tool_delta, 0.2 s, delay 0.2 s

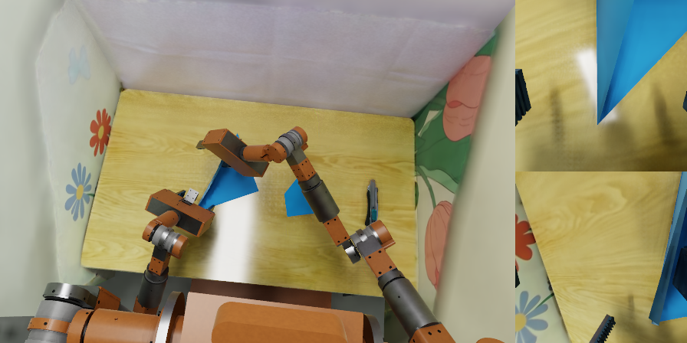R -106 1105 409, -57 78 27, 69 63 -35, 87. L -158 1177 289, 22 87 45, 89 0 -45, 88. Camera 1247, 2 95 31, 100 -2 0

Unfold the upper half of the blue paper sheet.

R499486520503500500501 L497500501500500500499
